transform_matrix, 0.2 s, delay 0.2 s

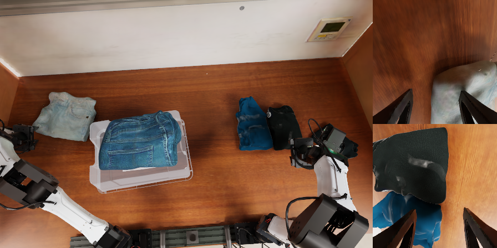R 282 -398 96, 43 3 -90, -90 -2 -43, 55. L 435 644 37, 52 -4 -85, 83 -20 52, 56. Camera 59 13 955, 38 -1 -92, -6 -100 -1
right matrix: 0.030 -0.902 0.431 0.282 -0.999 -0.019 0.029 -0.398 -0.018 -0.432 -0.902 0.096; gripper: 0.055
left matrix: 0.190 0.830 0.524 0.435 0.979 -0.198 -0.040 0.644 0.070 0.521 -0.851 0.037; gripper: 0.056

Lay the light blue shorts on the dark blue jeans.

right matrix: 0.031 -0.902 0.431 0.282 -0.999 -0.021 0.029 -0.398 -0.017 -0.432 -0.902 0.096
left matrix: 0.178 0.840 0.512 0.441 0.982 -0.185 -0.037 0.639 0.064 0.509 -0.858 0.026; gripper: 0.000
